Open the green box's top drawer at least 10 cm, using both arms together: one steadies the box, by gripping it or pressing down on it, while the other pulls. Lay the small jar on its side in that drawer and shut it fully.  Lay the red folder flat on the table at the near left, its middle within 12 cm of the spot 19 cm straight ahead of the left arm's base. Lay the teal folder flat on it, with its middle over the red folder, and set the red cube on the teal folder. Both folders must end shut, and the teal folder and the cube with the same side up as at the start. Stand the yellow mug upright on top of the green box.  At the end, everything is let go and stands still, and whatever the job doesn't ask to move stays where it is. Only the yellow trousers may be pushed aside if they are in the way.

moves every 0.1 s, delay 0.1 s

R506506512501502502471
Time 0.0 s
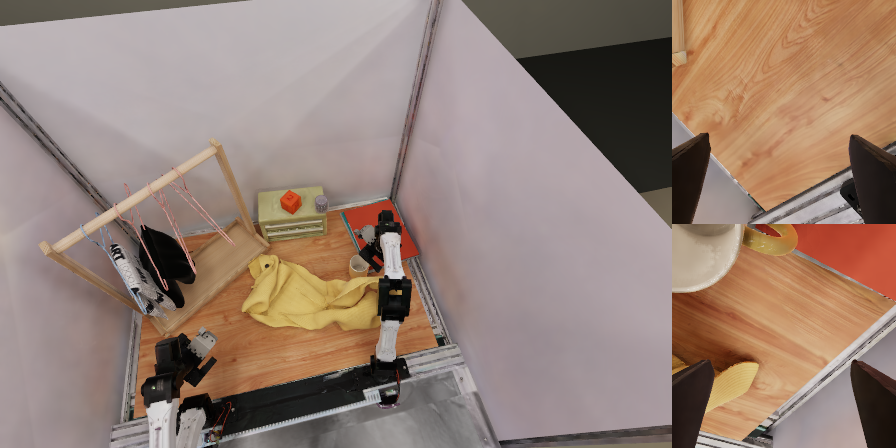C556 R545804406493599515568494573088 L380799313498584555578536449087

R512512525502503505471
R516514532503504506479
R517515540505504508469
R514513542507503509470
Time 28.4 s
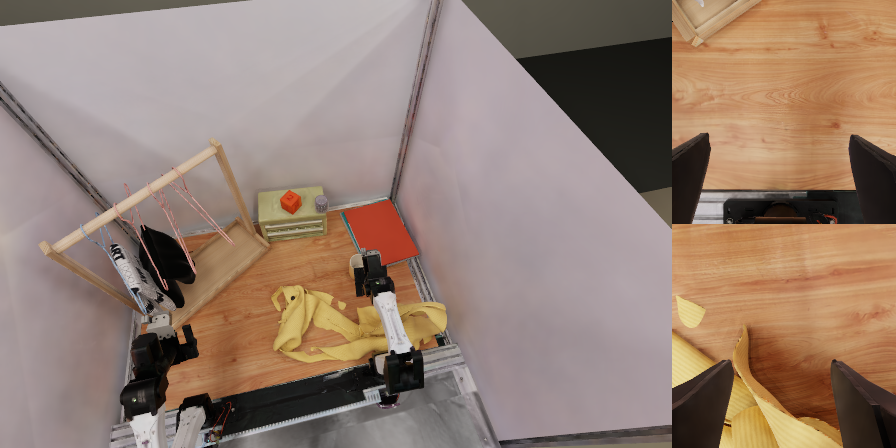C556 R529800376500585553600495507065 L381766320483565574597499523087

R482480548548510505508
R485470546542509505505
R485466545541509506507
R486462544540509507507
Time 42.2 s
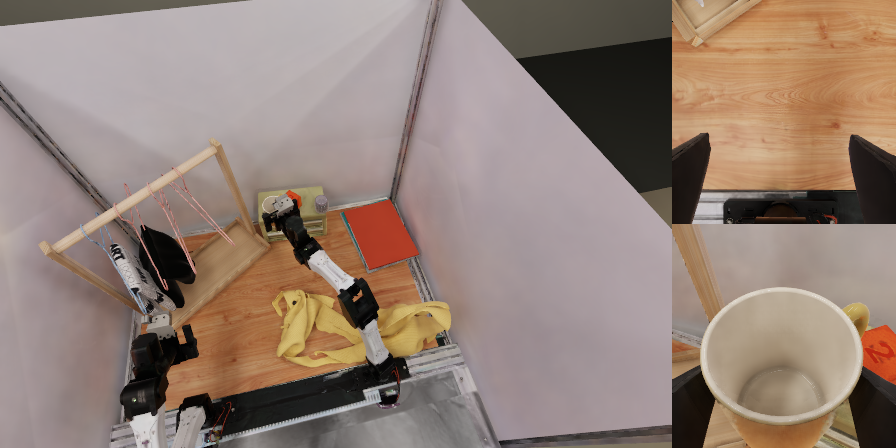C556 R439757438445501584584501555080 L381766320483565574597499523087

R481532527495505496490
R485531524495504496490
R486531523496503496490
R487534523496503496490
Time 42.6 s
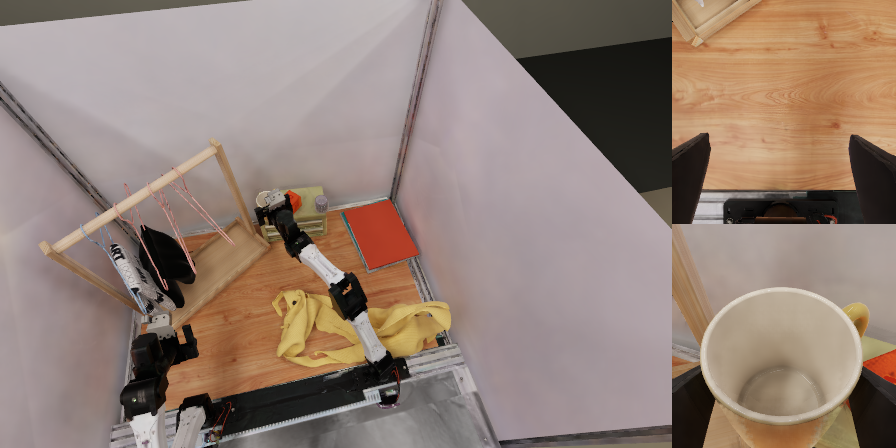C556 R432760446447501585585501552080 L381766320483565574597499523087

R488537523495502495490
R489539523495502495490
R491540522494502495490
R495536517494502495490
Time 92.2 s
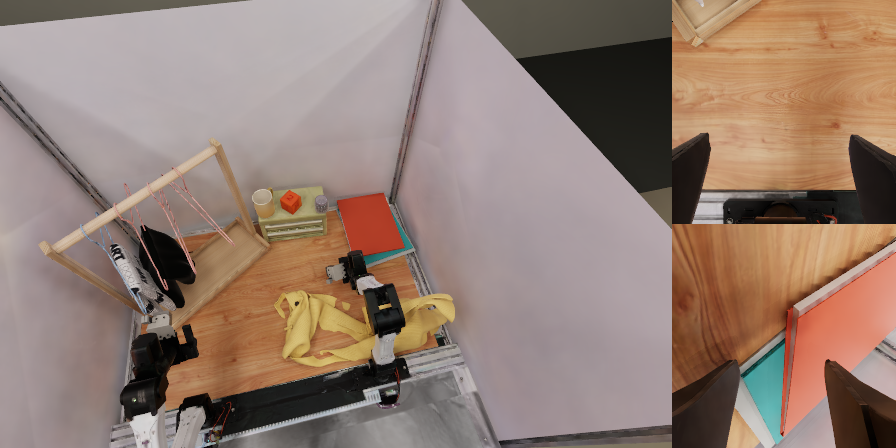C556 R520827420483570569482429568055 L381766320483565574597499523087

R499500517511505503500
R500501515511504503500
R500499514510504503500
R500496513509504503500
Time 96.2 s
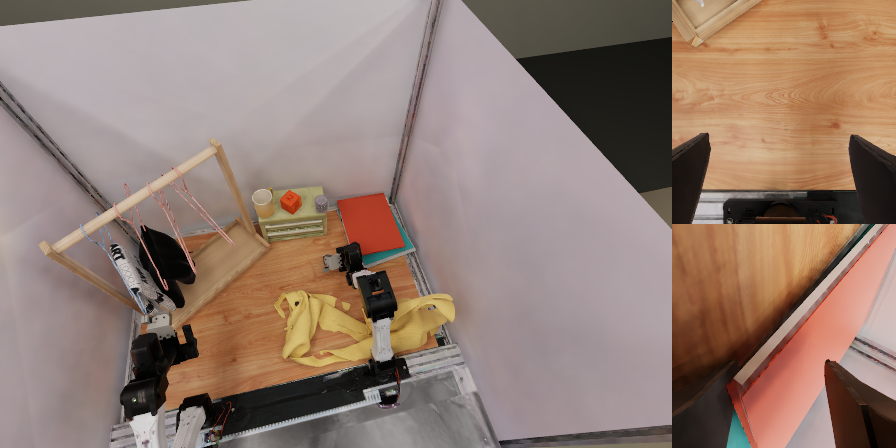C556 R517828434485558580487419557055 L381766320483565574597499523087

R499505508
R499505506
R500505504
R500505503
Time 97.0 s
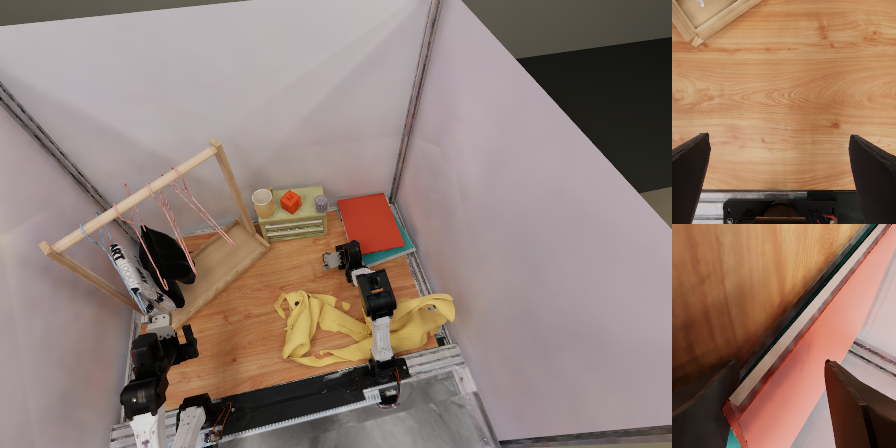C556 R517828437485559580487419557055 L381766320483565574597499523087

R501505499
R501505498
R502505498
R501505498
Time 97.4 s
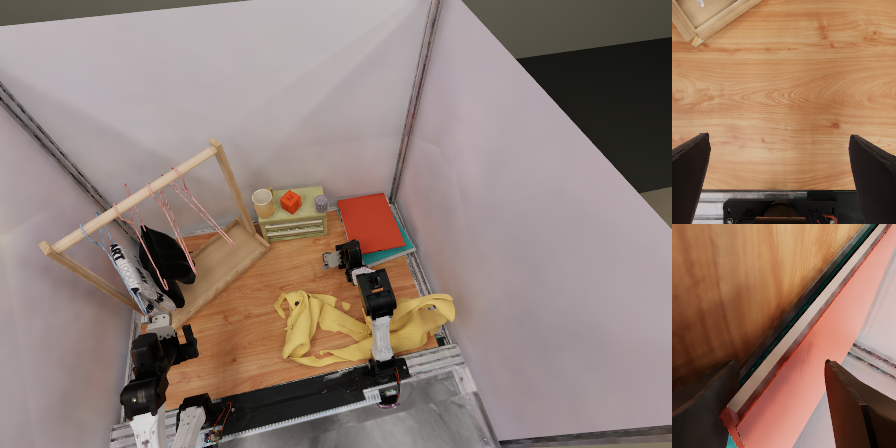C556 R516828437484559579487419557055 L381766320483565574597499523087

R501505498
R501505498
R501505498
R502501498501500500500
R503497499503500501500
R503493499505500501490
R504490500507501501490
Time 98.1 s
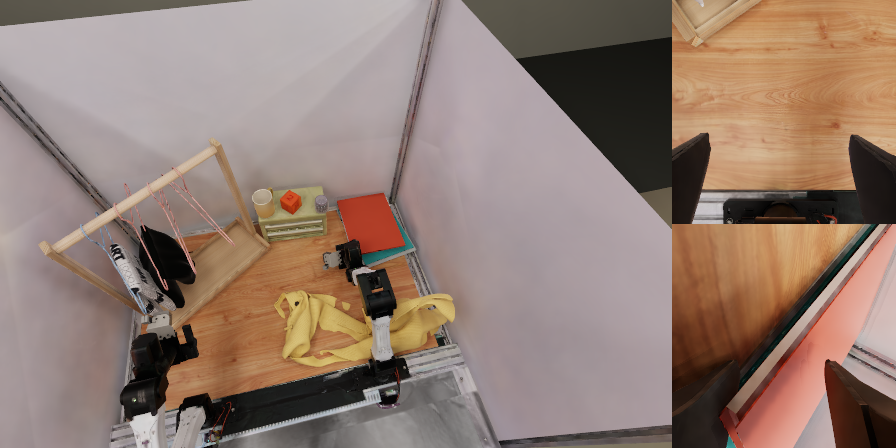C556 R516828437483558579487419557054 L381766320483565574597499523087

R505485501509501501493
R505479503511501501500
R505476504512501502500
R506473505514502502500
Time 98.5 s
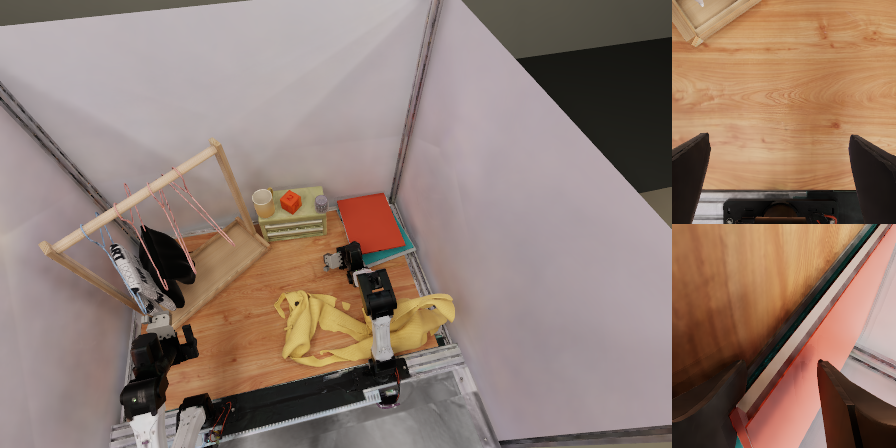C556 R517829437481557580488418555046 L381766320483565574597499523087

R506470506515502502495
R506467507516502501495
R506465509518502502492
R506461511519503502495
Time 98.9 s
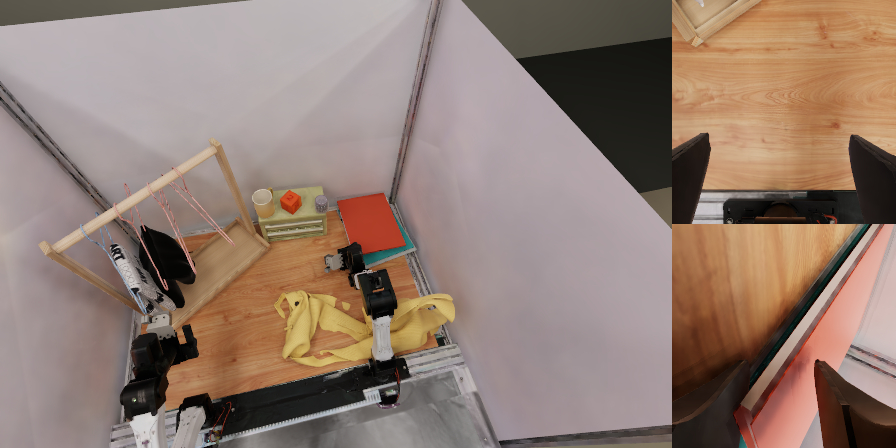C556 R517829436480553582489415552042 L381766320483565574597499523087

R507460512521503502488
R507460513521503502490
R507460512522503503493
R506459512522503503500
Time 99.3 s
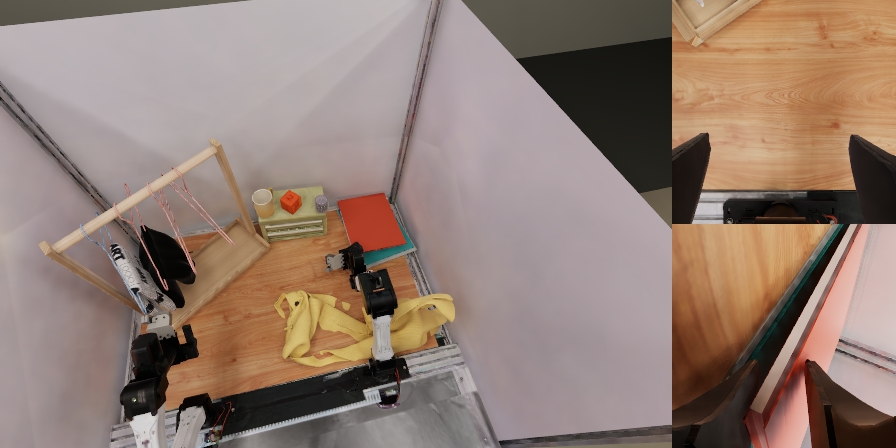C556 R518827437479547586491412546030 L381766320483565574597499523087

R505460510519502502471
R504462509517502501471
R504466507514503502478
R504468506512503503479
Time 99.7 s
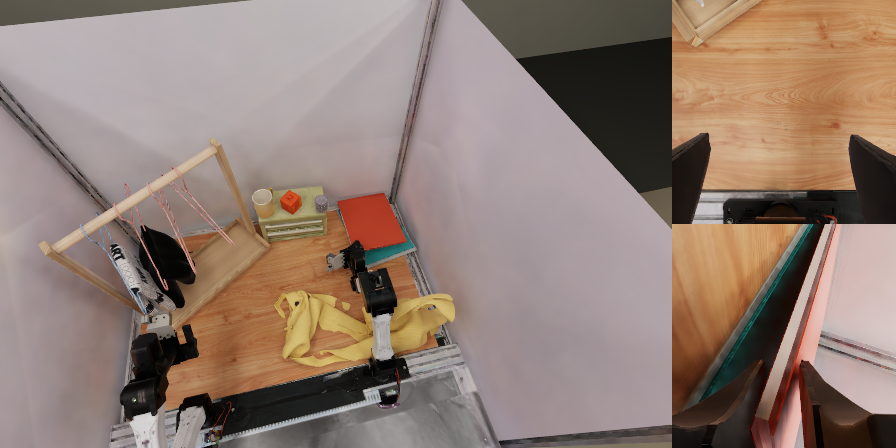C556 R519824438479539590490408538022 L381766320483565574597499523087

R504470505511503503480
R504477503507503503483
R505484502504504502485
R506494499499504502490
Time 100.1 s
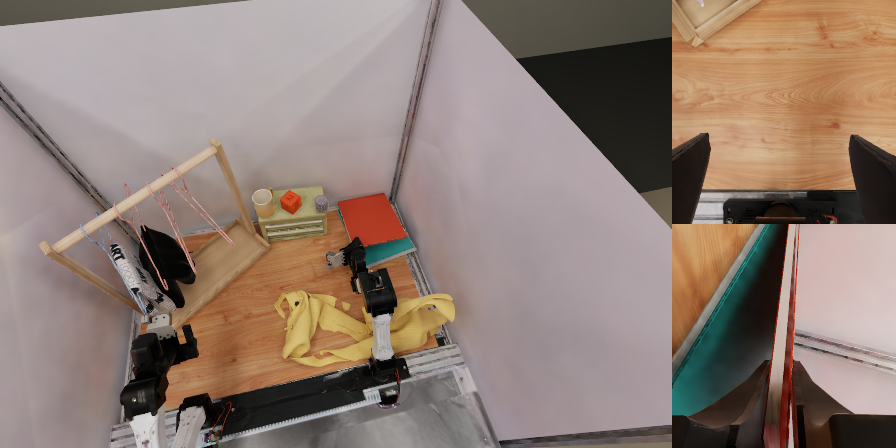C556 R518818440478529593490404528011 L381766320483565574597499523087

R506496498499504503490
R505496498499504503490
R507482493501503503490
R509467488504503504490
R511453484507503504490
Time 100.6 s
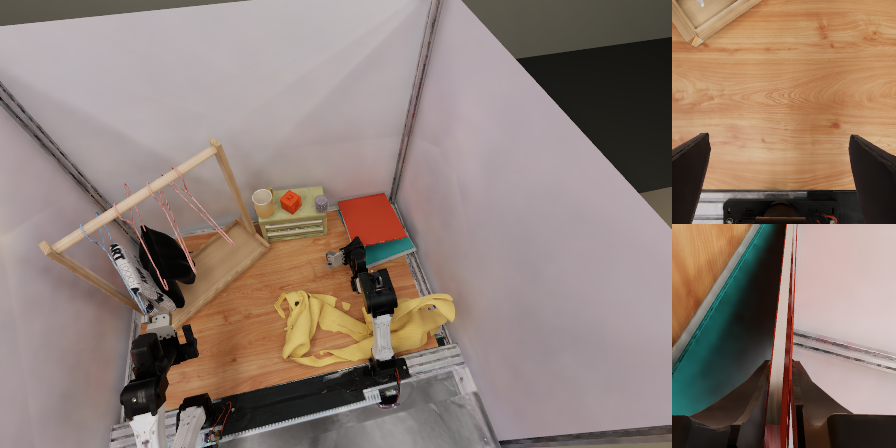C556 R519816440478529593492404528011 L381766320483565574597499523087

R511444481511502503491
R508435483515501502491
R505425484519500501491
R503413487523499500491
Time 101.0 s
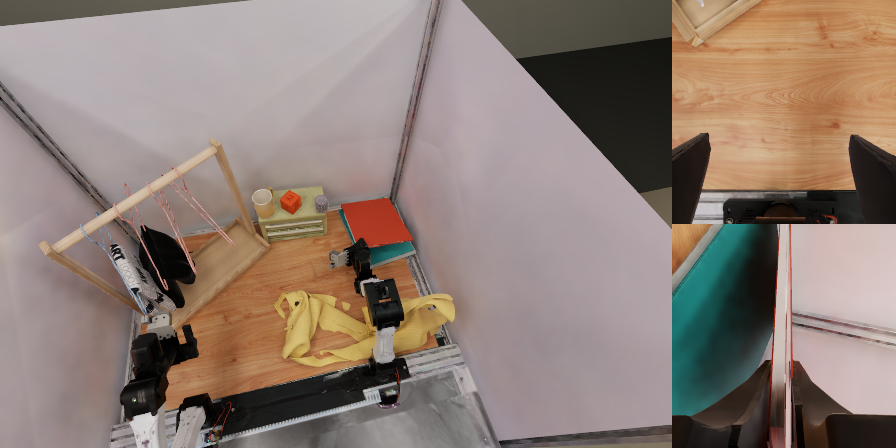C556 R523808432480531593499405531010 L381766320483565574597499523087

R500420494523499499491
R497427501524498498491
R497421499526498498491
R499411494528498498491
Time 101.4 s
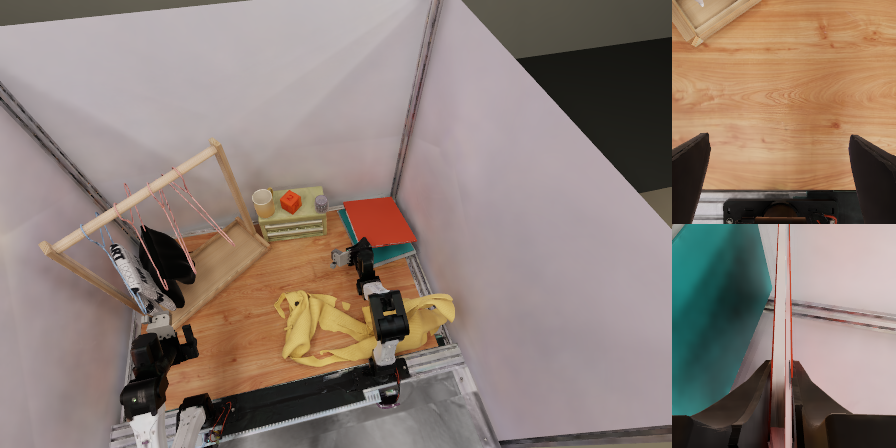C556 R524800430481528594502404529010 L381766320483565574597499523087

R499412495528498497491
R498416499529498497491
R497411497530497497491
R496425499526497496491
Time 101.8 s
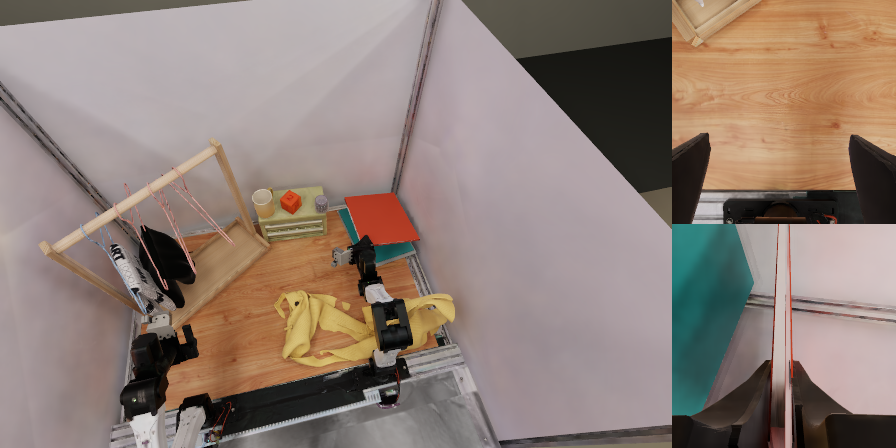C556 R526792427481524595503403525010 L381766320483565574597499523087

R496427499526497496491
R495430501526497496491
R494436503525497496491
R494439503524497496491
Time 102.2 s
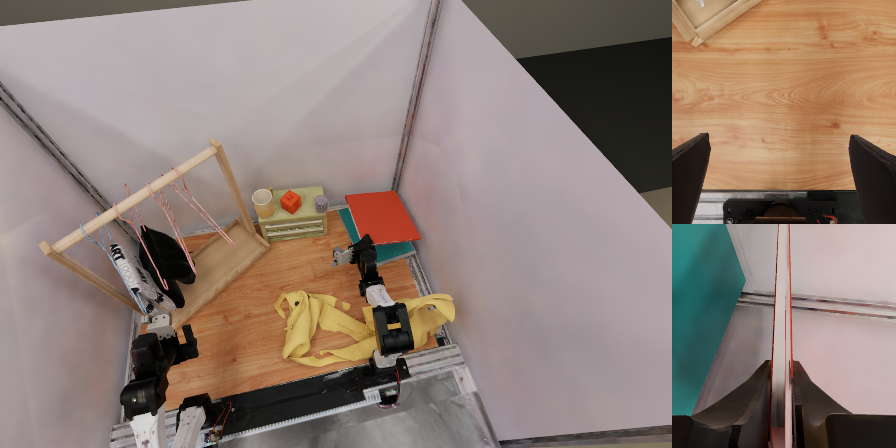C556 R526789426481523596504403524010 L381766320483565574597499523087

R494438503525497496491
R494439503524497496491
R495441503524498497491
R496447504522498498491
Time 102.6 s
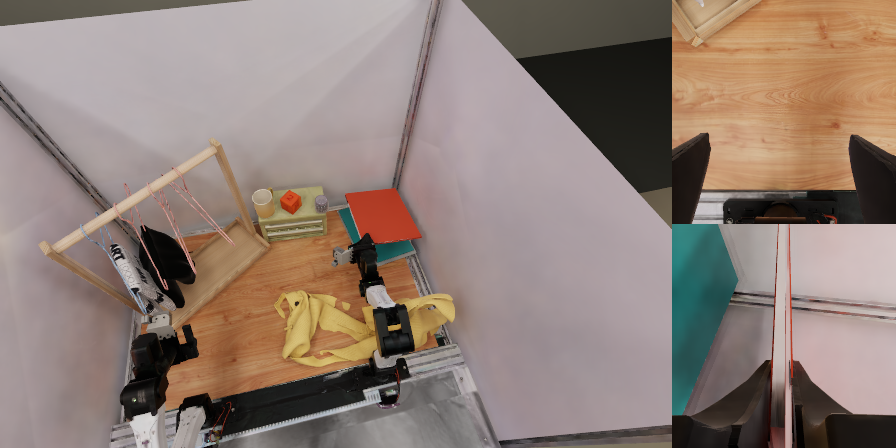C556 R526786426481520596502402521010 L381766320483565574597499523087

R498455504519499499491
R498464504516499500491
R498470503513500501491
R499475503511500502491
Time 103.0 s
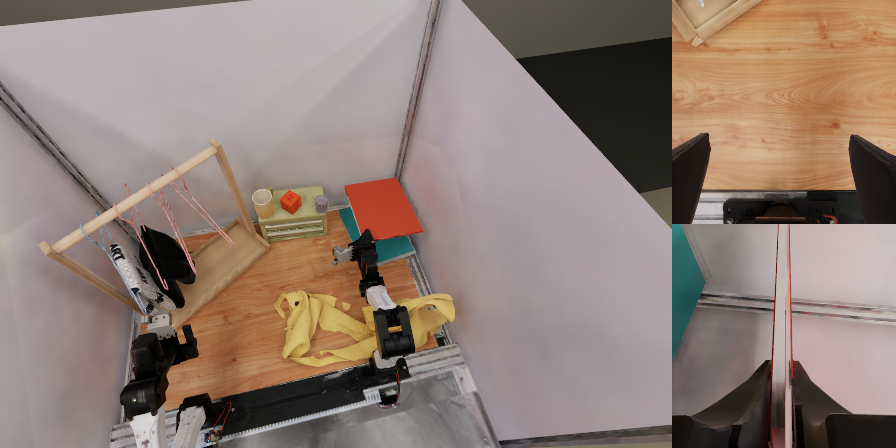C556 R526780427480511597498401511010 L381766320483565574597499523087

R499480502508500502491
R499485502506500502491
R499490502504500502491
R499495501
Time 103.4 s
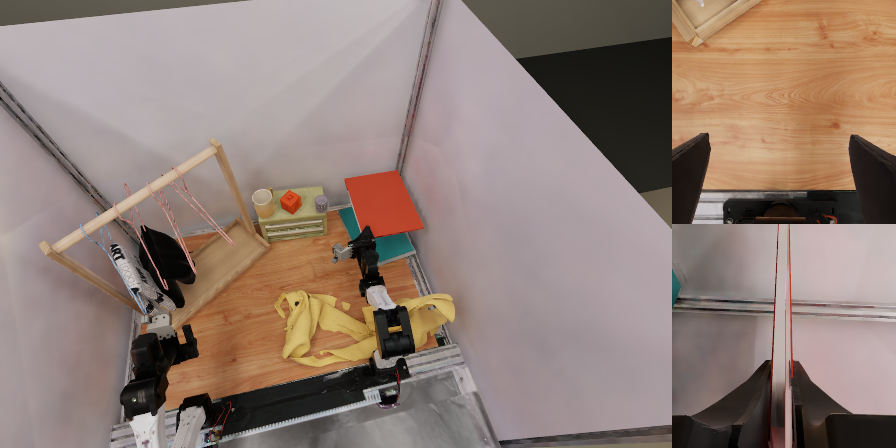C556 R526774427480504598499400504010 L381766320483565574597499523087

hold
R499504500
R499506500
R499506500
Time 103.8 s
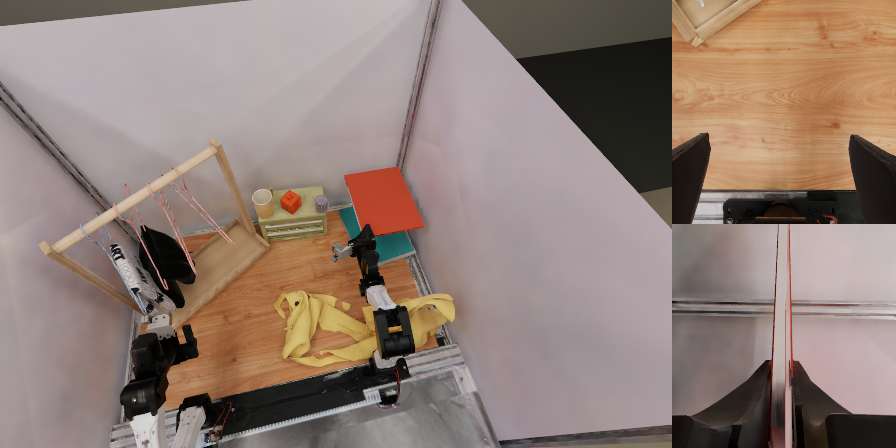C556 R525772427480501598500400501010 L381766320483565574597499523087

R499506500
R499506500
R499506500
R499505500
